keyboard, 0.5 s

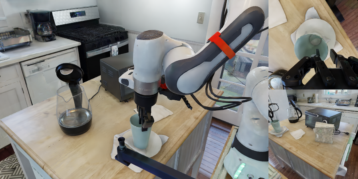R 32 464 571, -4 99 13, 23 14 -96, 34. Camera 611, 0 48 88, 100 0 0

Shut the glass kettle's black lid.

> a2 r18 w1
